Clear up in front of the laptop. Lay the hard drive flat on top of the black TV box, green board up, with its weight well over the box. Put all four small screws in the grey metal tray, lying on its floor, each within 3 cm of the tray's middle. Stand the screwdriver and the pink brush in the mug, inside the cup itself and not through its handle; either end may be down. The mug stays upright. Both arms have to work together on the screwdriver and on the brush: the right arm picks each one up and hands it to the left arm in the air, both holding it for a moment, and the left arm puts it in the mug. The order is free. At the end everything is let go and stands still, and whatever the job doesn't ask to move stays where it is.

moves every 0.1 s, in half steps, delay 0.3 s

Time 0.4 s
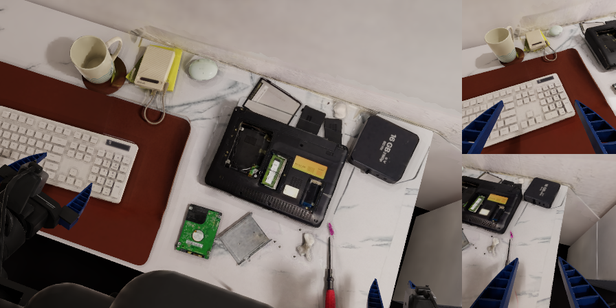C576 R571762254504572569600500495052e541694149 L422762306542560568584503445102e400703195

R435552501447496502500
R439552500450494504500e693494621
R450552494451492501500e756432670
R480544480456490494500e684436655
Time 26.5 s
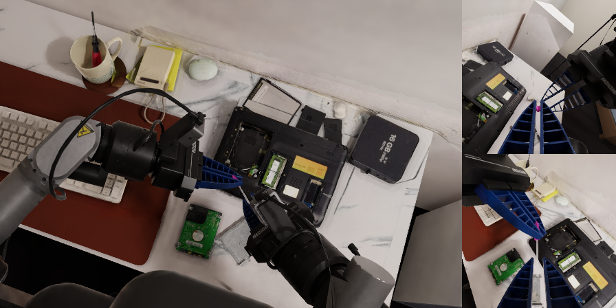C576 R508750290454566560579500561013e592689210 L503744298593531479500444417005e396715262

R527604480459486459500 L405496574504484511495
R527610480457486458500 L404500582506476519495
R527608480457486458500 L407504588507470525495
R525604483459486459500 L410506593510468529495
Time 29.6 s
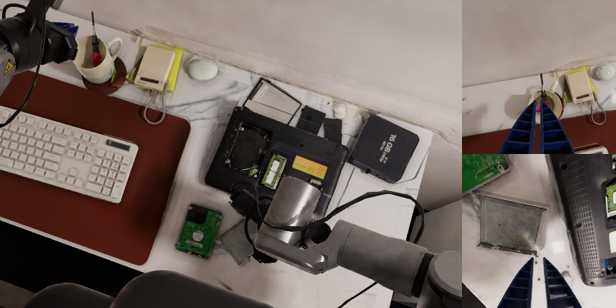C576 R523793276500600500565500576013e571691248 L423753374529579555589500454005e380692275

R498506498 L499530504
R497502496 L500520500
R495500497500500502487e501492506 L500506502502500500515
R495500497500500502487e501492506 L500502502502500500515
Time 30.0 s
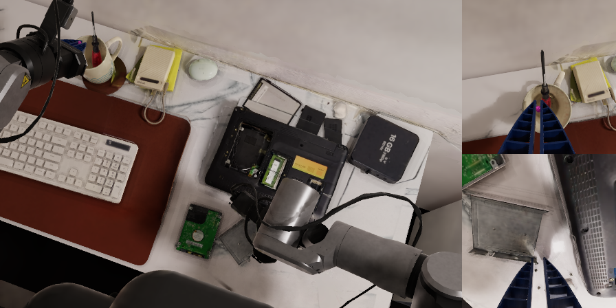C576 R523796276500600500565500576013e570693248 L423769373528579554589499454005e384699274

L498500500500500502511
hold
hold
hold
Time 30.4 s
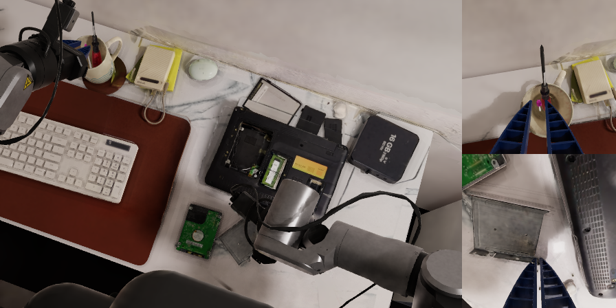C576 R522796276500600500565500576004e570692248 L423771374528579554589499455018e385700274

hold
hold
hold
hold
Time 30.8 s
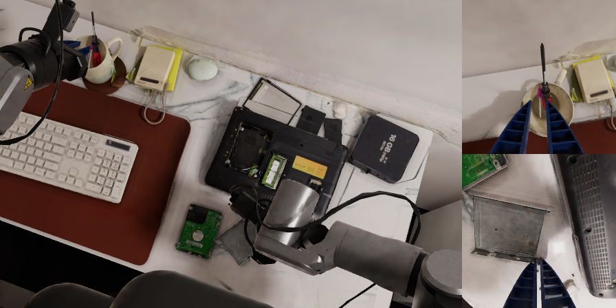C576 R522796276500600500565500576004e570692248 L423771374528579554589500455019e385699274

hold
R500482500 L496488491
R498464500500498500497 L490474482
R471466506500482500497 L475456454
R447480509502466500497 L465440427
R424492505500454500497 L459452406
R419500504500448500497 L459470396
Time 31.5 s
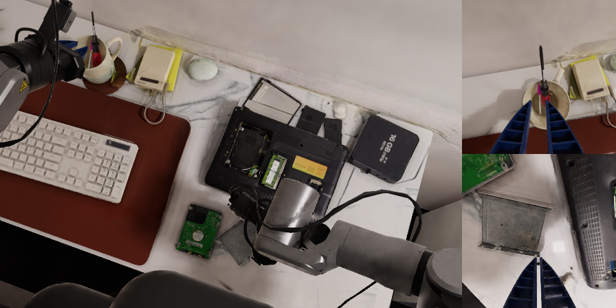C576 R521792276500600500563500578004e570691250 L422766371528579555589500454019e381697271

R446518505500468500497 L468488421
R476532503500486500497 L478494449
R495526503e481502508 L491496477
R498516498e489498508 L496500493e500506488
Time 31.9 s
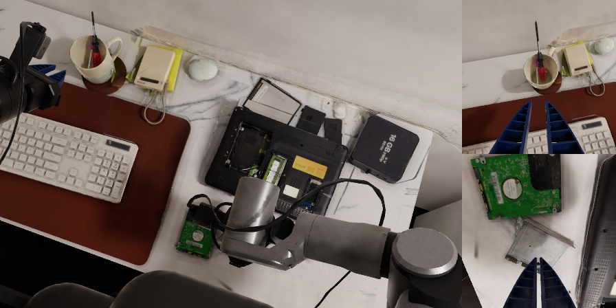C576 R507791277499600500536500593004e561691256 L415757353528579554589500454019e369690257

R503506504 Le503508493
R500502502
hold
hold
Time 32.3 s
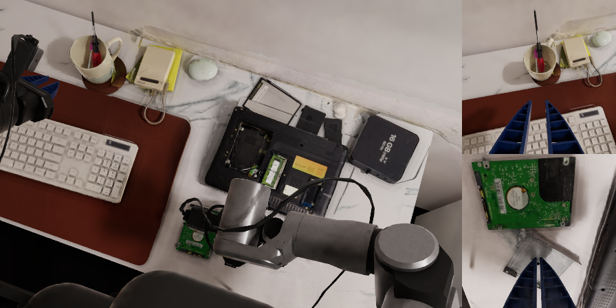C576 R505795277499600500532500595004e557692257 L413756349528579554589500454019e367688252

R500500500500500500514
R500498500500500500509
R500484500500500500505
R500470500
R524470499502492500500
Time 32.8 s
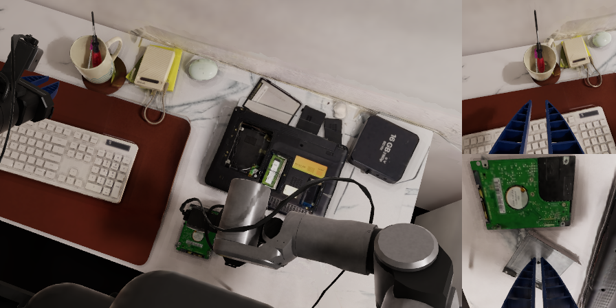C576 R505795277500600500532500595010e557691257 L413756349528579554589500454019e367688252

R546476495502484500500
R573490490500476500500
R587498485500470500500
R575502485500478498500
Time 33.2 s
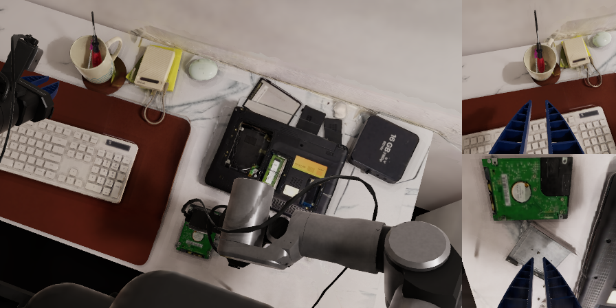C576 R508791276500600500528500596013e561688257 L413756349528579554589500454019e367688252

R549500490500486498500
R522500498500492500500
R508500500
hold
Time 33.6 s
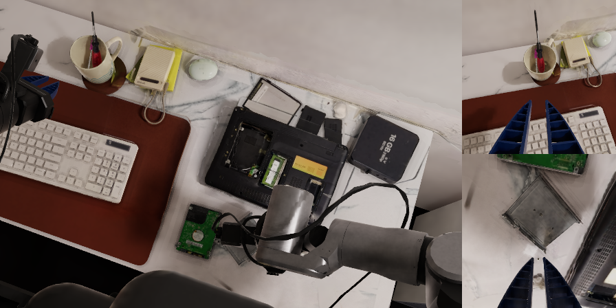C576 R523790274500600500510500599013e571683253 L413756349528579554589500454019e367688252

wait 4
R498510498
R498520498
R500528498
R502528498
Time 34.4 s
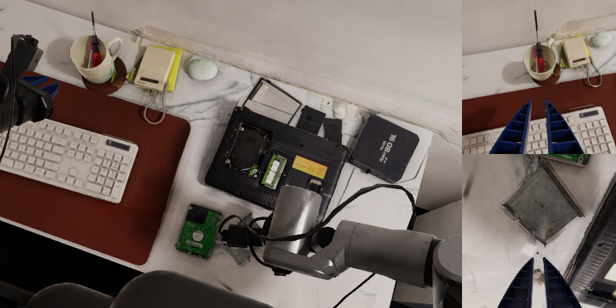C576 R525790274500600500508500600013e573683253 L413756349528579554589500454019e367688252

R500522498
R499516496
R500508498
hold
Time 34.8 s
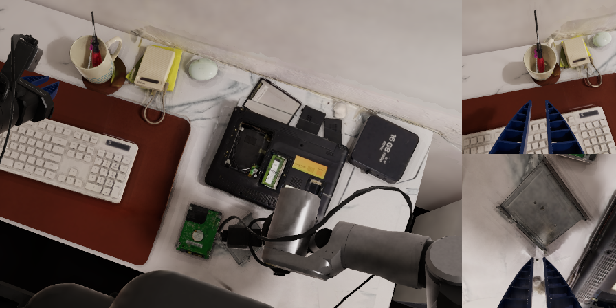C576 R525795274500600500508500600013e572685252 L413756349528579554589500454019e367688252

R498502498500500500487
R498502498500500500487
hold
hold
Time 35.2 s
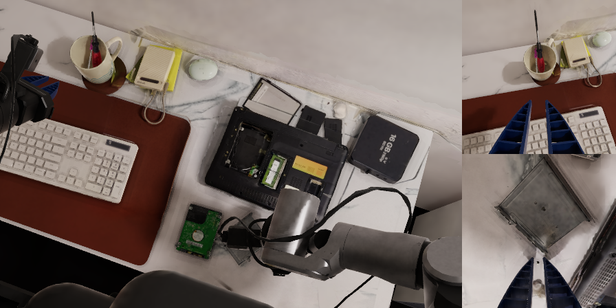C576 R525796274500600500508500600008e571686252 L413756349528579554589500454019e367688252

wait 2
R498482498
R498464498
R474466511502482500499e494492509
R449478518502464500499e470502522
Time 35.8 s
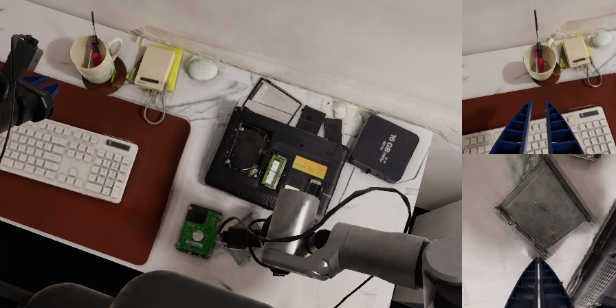C576 R524796273500600500508500600002e571686253 L413756349528579554589500454019e367688252

R424490519500456502499
R423498523500452500499
R448516516502468500499
R476530511502486500499
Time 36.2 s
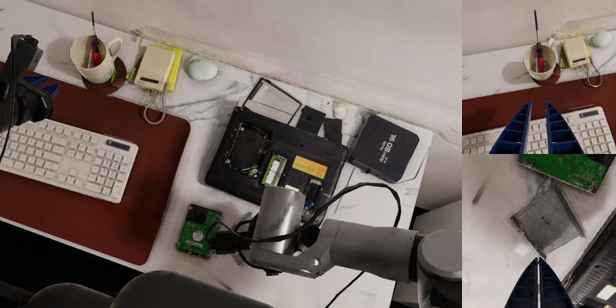C576 R517791274500600500490500599002e568685255 L413756349528579554589500454019e367688252

R496524503
R500512500
R502506500
R500502500
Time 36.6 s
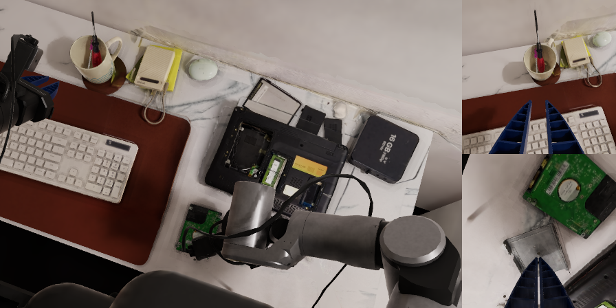C576 R508794277500600500470500596002e559687259 L413756349528579554589500454019e367688252

hold
hold
hold
R500500500500500500514
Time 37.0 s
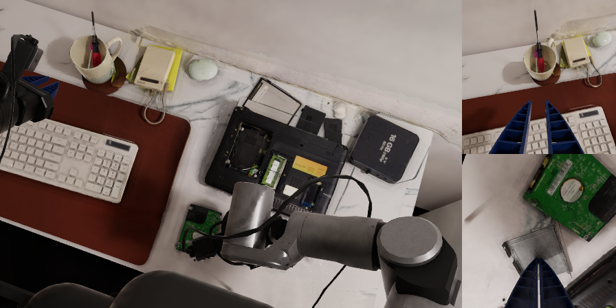C576 R508795277500600500470500595002e558688259 L413756349528579554589500454019e367688252

R500498500500500500511
R502482500500498500507
R504464499
R533468491500486500500
R560480482500474500500
R594494469500462500500e581478457
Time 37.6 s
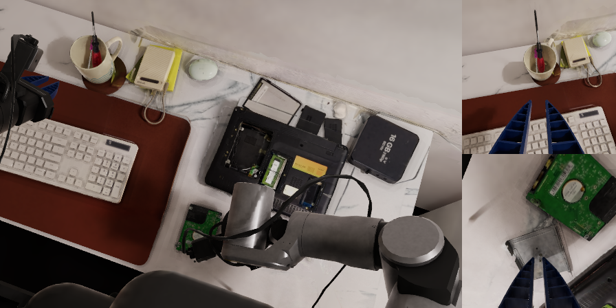C576 R508793277500600500469500595012e560687259 L413756349528579554589500454019e367688252

R611498462502452500500e592476441
R588502460500468500500
R555502471498480500500
R524500487498490500500
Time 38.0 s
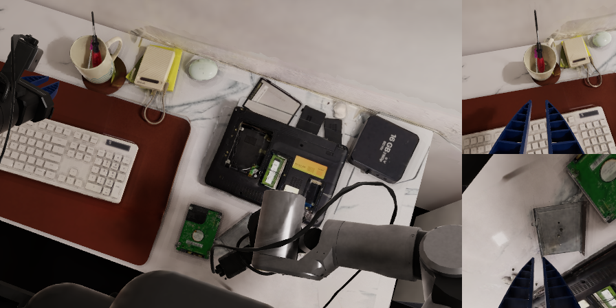C576 R522790273500600501447499585012e571681255 L413756349528579554589500454019e367688252

R509500496e508506488
Re504508491
hold
hold
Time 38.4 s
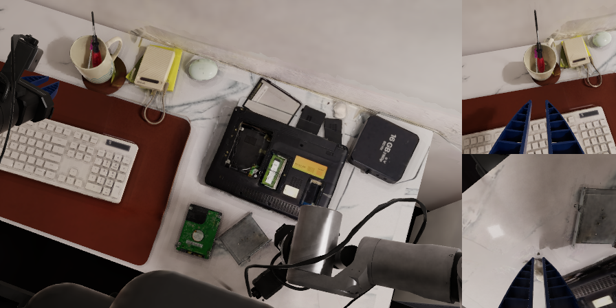C576 R532790268500600500436500577012e580678249 L413756349528579554589500454019e367688252

hold
hold
hold
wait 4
R500510500
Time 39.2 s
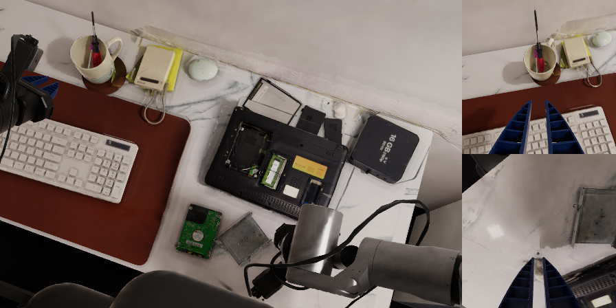C576 R532790268500600500436500577012e580679248 L413756349528579554589500454019e367688252

R502520500
R500526498
R499528496e495528487
R497522496e497526486
R497514496
R498506498
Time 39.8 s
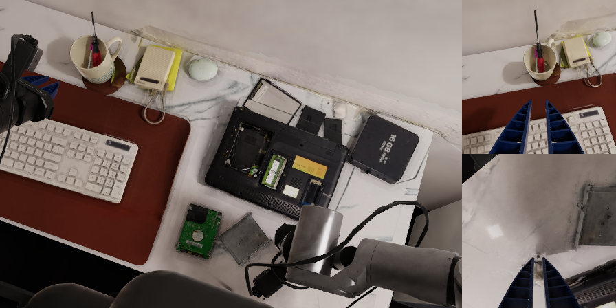C576 R533794269500600500436500577012e579681247 L413756349528579554589500454019e367688252

R496502501
R496500501500500500489
R496500501500500500489
hold
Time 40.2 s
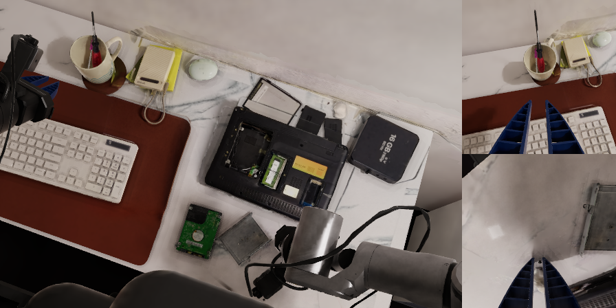C576 R533796268500600500436500577012e579684246 L413756349528579554589500454019e367688252

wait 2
R498484500
R498468500
R475466507500490500497
R454474513500482500497
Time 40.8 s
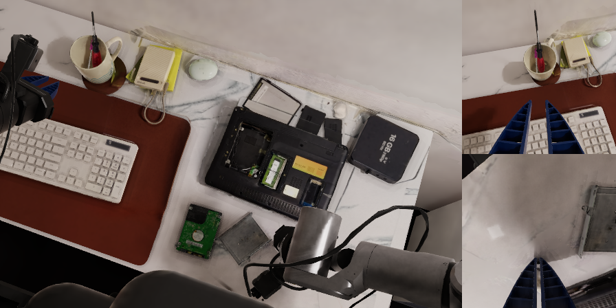C576 R532796268500600500436500577004e578684246 L413756349528579554589500454019e367688252

R412486519500468502497e450522534
R389496524502456502497e425532543
R390502522500462502497
R411504522500468500497
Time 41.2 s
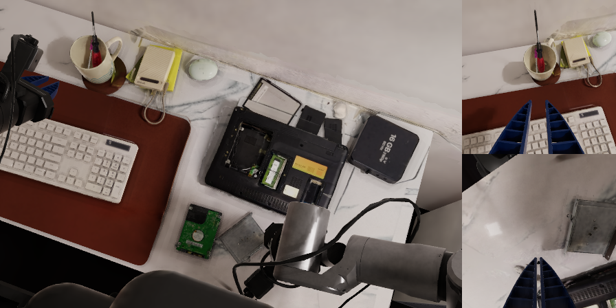C576 R526791270501600499429501570004e575683250 L413756349528579554589500454019e367688252

R450518514500480500497
R479530506500492500497
R498524500
R499514496
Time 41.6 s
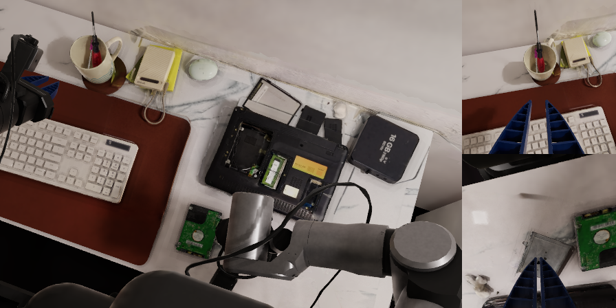C576 R506791274499600500413499550004e561688257 L413756349528579554589500454019e367688252

R502506498
R501502496
hold
hold
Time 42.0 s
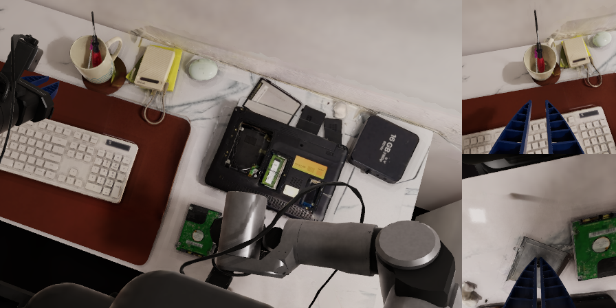C576 R504795275500600500412500548004e558690258 L413756349528579554589500454019e367688252

hold
R500500498500498500514
R500500500500500500509
R502486500500500500505
R502470500
R522470510500490500500
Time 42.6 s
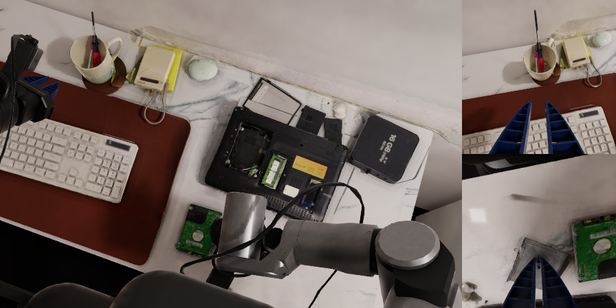C576 R504795275500600500412500548010e558690258 L413756349528579554589500454019e367688252

R544476516502480500500
R580488525502470500500
R599496525500462500500
R612500531502462498500
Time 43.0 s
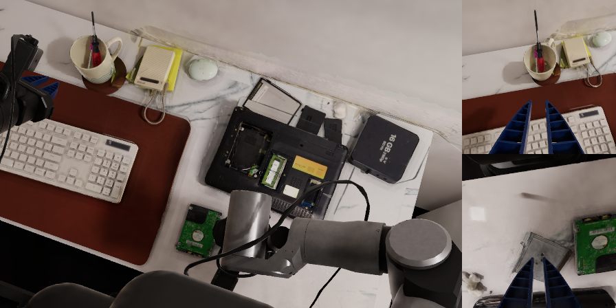C576 R507791275499600500410500543013e562686258 L413756349528579554589500454019e367688252

R608500530502462498500e557472468
R582498523502476498500e541486471
R549500513500490500500
R520500506
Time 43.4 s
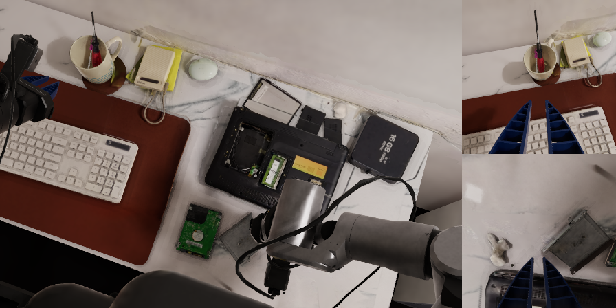C576 R526790280499600500401499513013e573679255 L413756349528579554589500454019e367688252

R509500506
hold
hold
hold
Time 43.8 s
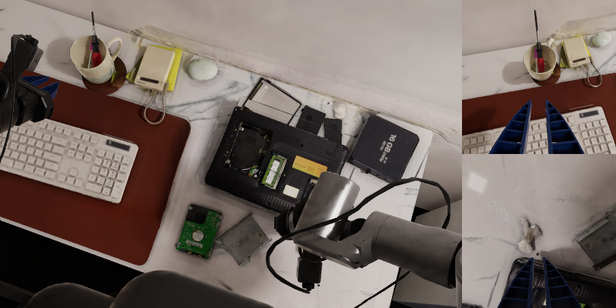C576 R535790282500600500400500505013e578677251 L413756349528579554589500454019e367688252

hold
R500504502500504500500
R498510502500510500500
R498514500500512500500
R498514500500510500500
R498518500500506500500
R498524500
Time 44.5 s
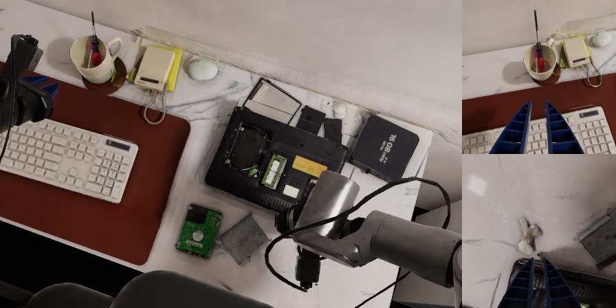C576 R535791282500600500400500509013e577678251 L413756349528579554589500454019e367688252

R500520498e496522491
R502514498e500518490
R500506498
hold
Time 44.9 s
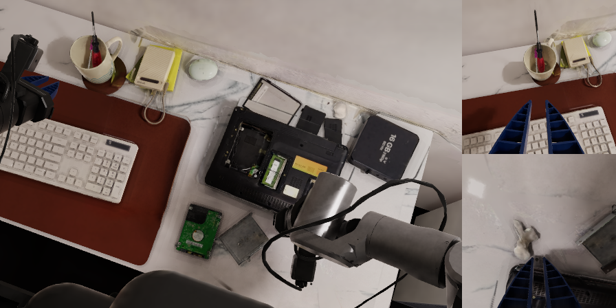C576 R535795282500600500401500513013e576680251 L413756349528579554589500454019e367688252

R500500500500500500488
R500500500500500500488
hold
hold
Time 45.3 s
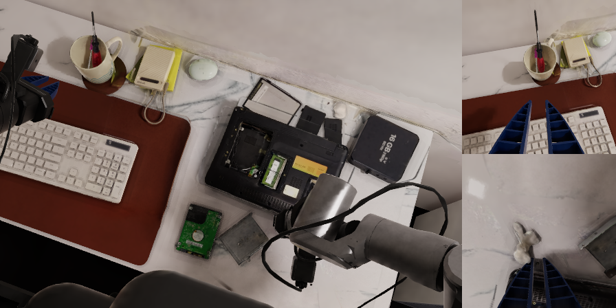C576 R535796282500600500401500513008e576682250 L413756349528579554589500454019e367688252

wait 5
R500484500
R500468500
R476466503502502500498
R453472501502504500498
R414486497500504502498
